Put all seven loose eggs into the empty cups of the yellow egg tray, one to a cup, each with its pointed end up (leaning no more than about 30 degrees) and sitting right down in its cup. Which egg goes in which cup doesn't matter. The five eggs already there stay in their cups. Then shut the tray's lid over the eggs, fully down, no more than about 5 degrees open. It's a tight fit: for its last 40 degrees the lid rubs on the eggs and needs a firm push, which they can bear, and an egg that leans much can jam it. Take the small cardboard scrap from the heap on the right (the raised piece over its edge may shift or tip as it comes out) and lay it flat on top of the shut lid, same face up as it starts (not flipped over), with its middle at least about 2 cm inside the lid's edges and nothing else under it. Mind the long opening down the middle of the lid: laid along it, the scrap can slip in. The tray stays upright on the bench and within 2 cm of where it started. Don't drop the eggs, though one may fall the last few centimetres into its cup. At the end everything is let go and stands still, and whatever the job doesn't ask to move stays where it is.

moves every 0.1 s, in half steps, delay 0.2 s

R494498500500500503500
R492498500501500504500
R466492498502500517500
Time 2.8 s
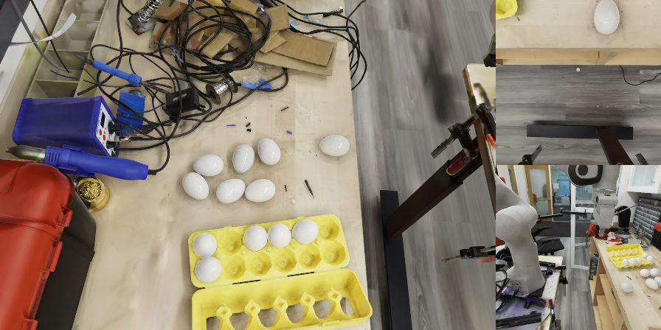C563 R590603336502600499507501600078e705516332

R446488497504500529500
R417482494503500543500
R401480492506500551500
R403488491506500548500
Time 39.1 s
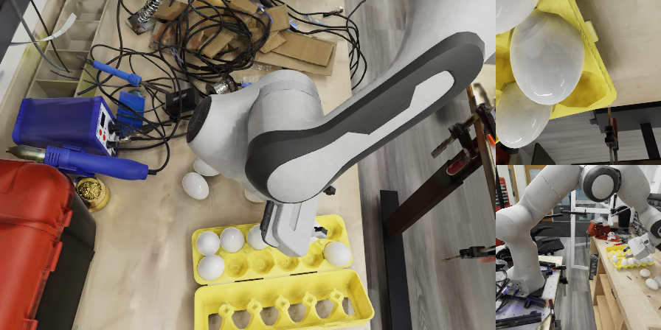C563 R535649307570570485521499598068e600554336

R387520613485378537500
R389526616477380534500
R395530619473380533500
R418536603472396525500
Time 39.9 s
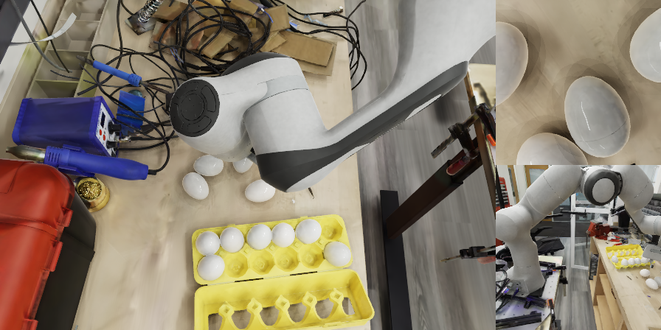C563 R502656342522592534418499557066e599557338

R506502489491488502500
R509500486494494503500
R509498489494496503500
R510500493494498503500
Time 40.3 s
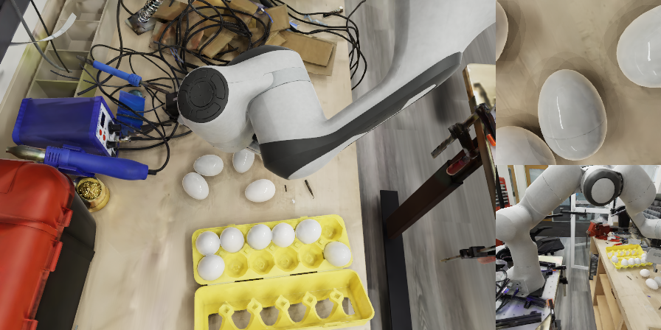C563 R500657345517593533411500546066e599557341

R510500496
R511498498
R510496499
R507494502
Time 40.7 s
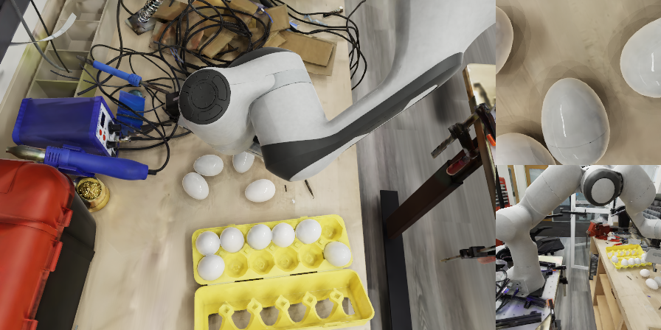C563 R500658344516594531411500545066e599557341

R503496500
hold
hold
R499504499
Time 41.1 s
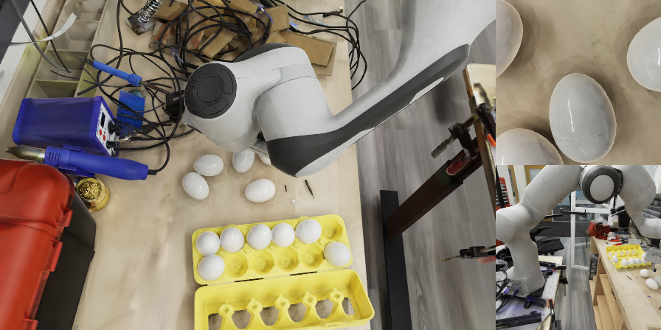C563 R501657344516594530411501545066e600555342

R497504500
R497504500
R497502500
R497502500
R497502500
R497502500
R497502500
R497502500
R497502500
R497502500
R497502500
R497502500
R494502500499504501500
R490500498497510503500
R478496493490536509500
R465494488481560515500
R449496482470592524500
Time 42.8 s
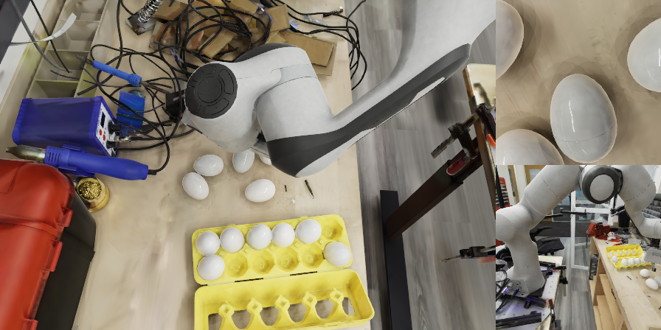C563 R501657344516594530412500547066e600555342

R434500481464612532500
R433502485467612535500
R437504487471604534500
R457504488480574523500
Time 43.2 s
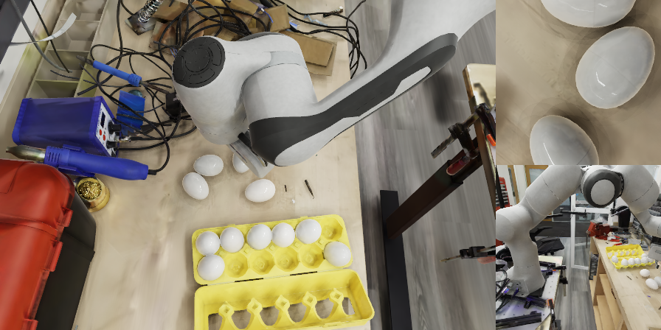C563 R494656342511598513439496579066e599558343

R472502487485550513500
R486498488490528507500
R492496491491518502500
R493496493493512501500
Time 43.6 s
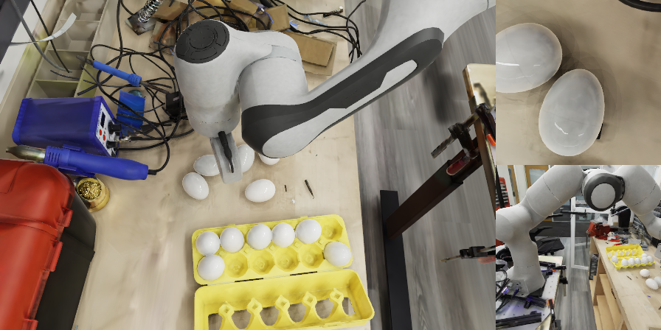C563 R488657341501600504471497596066e598560345

R496496493493510501500
R496496493493508501500
R496496493493506501500
R497496494494506500500
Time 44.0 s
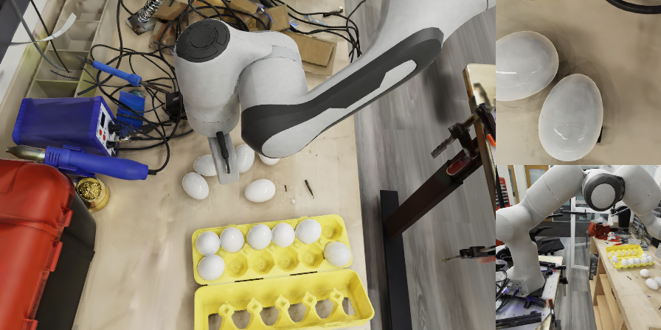C563 R488657341501600503474497597066e598560345

R497498497
hold
hold
hold
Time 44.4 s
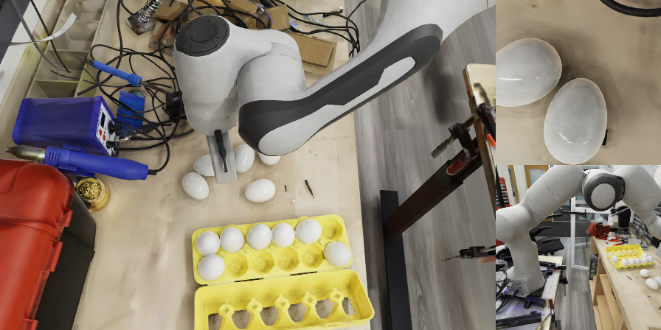C563 R487656340500600500477500597066e598560345

hold
hold
hold
hold
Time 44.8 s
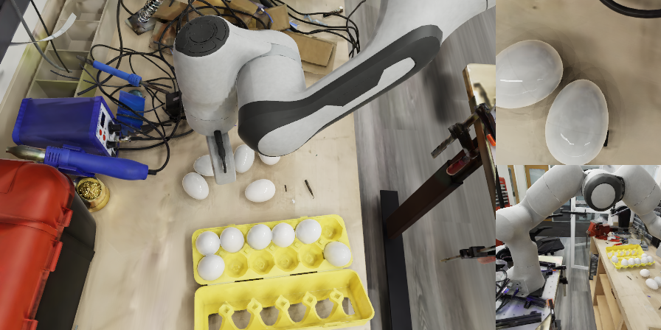C563 R487656340500600500477500597066e598560344

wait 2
R492500497500508500500
R481504493500518500500
R478520493500518500500
R479538492500514500500
R485558495500508500500
R490570498
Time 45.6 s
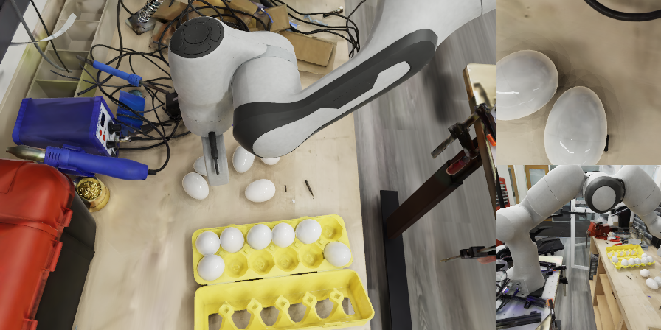C563 R485657339500600500484500599066e597563344

R493562501
R491550502
R489534502
R489524502
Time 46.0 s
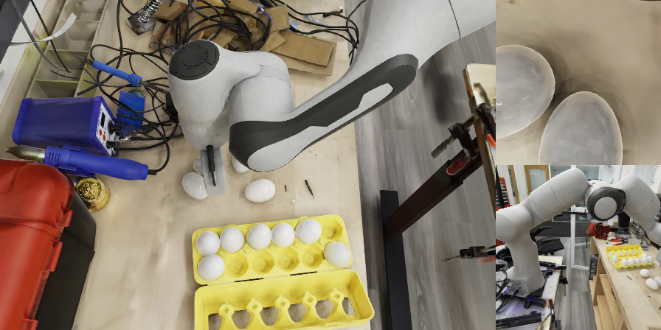C563 R485666339502600500487500599066e595569343

R490518501
R490518501
R493516501
R493516501
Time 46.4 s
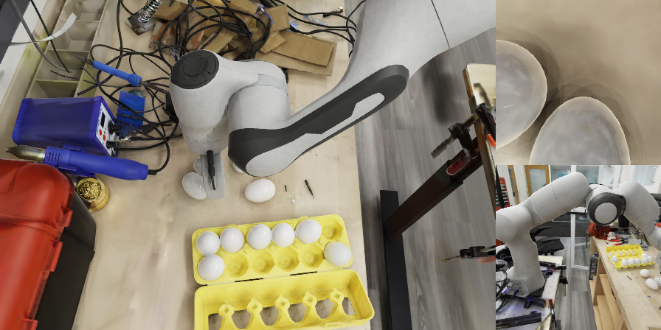C563 R485671339503600500487501599066e594572343

R493512501
R493510501
R493506501
R493504501
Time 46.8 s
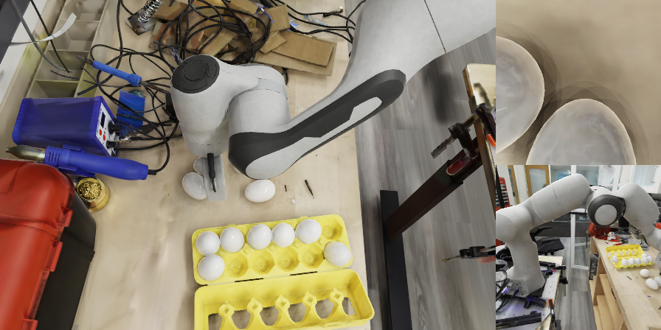C563 R485673339503600500487501599066e593574342

R493502501
R493502501
R494502503
R497502503
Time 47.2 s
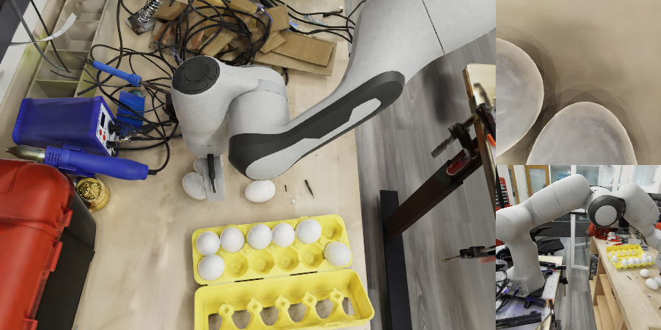C563 R484673339502600500487500599066e593574342

hold
hold
R500500500500500500474
R500500500500500500474
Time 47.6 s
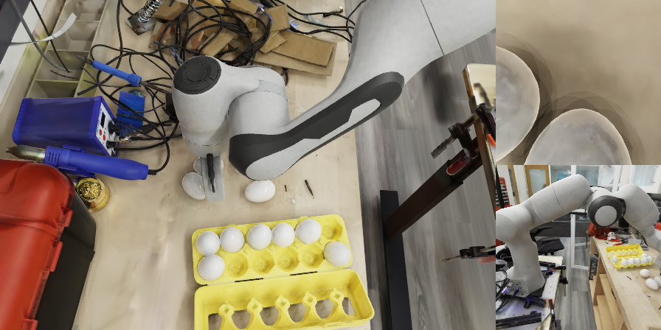C563 R484673339500600500487500599066e593574342

R500500500500500500488
hold
hold
hold
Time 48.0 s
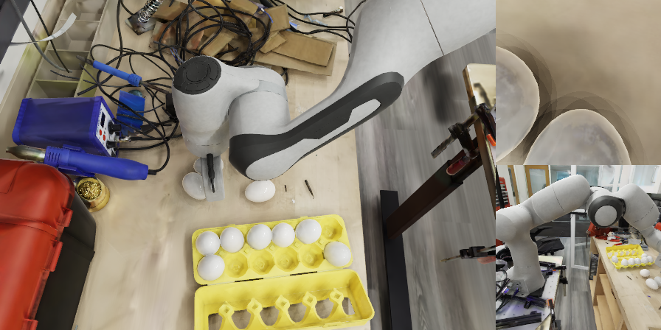C563 R484674339500600500487500599044e593574342

R500496500500500500506
R500492500
R500484500
R500476500
R501466499
R504460499
R513442499
R520426498
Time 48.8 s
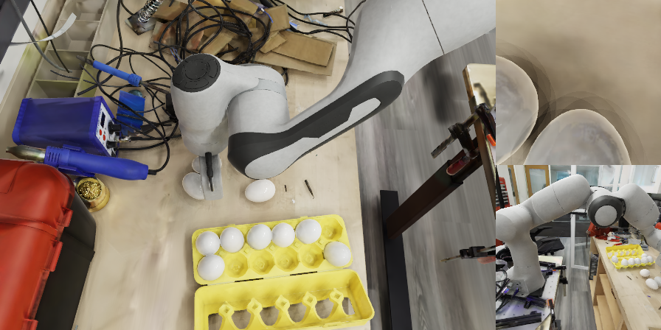C563 R483672339499600500487500599044e593574342

R557394500500494494500
R592366503500488494500
R644372507499482493500
R686386512499476493500
